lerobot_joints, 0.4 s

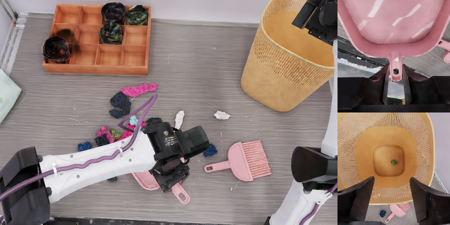R joints -1 116 145 -76 25 23, 458 -371 338, 62 -42 -67, -56 -83 1, 74. L joints -63 111 91 -69 0 -102, 140 -49 97, 0 -1 -100, 62 -78 1, 25. Camera 4 -33 863, 40 1 -92, 5 -100 2
{"right_j1.pos": -1.2, "right_j2.pos": 115.9, "right_j3.pos": 144.8, "right_j4.pos": -76.0, "right_j5.pos": 24.5, "right_j6.pos": 23.4, "right_grip.pos": 84, "left_j1.pos": -63.4, "left_j2.pos": 111.4, "left_j3.pos": 91.1, "left_j4.pos": -69.0, "left_j5.pos": -0.2, "left_j6.pos": -101.9, "left_grip.pos": 29}

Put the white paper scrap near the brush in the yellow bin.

{"right_j1.pos": 13.0, "right_j2.pos": 105.7, "right_j3.pos": 138.1, "right_j4.pos": -89.6, "right_j5.pos": 38.5, "right_j6.pos": 52.5, "right_grip.pos": 85, "left_j1.pos": -63.3, "left_j2.pos": 113.4, "left_j3.pos": 83.2, "left_j4.pos": -59.4, "left_j5.pos": -0.3, "left_j6.pos": -101.8, "left_grip.pos": 0}
